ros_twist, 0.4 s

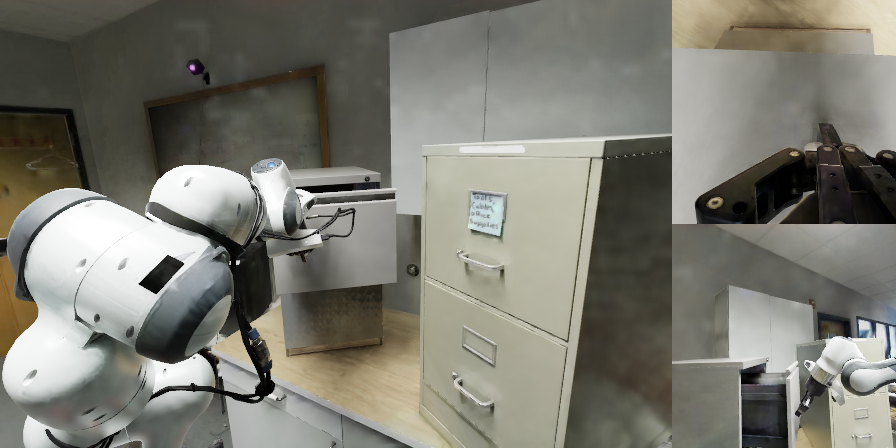R 530 49 466, 54 20 -82, -54 83 -16, 0. Camera -197 -536 781, 82 52 -23, 53 -85 -5

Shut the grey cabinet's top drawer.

twist: {linear: {x: 0.092, y: 0.079, z: 0.000}, angular: {x: 0.00, y: 0.00, z: 0.01}}
gripper: {position: 0.000}
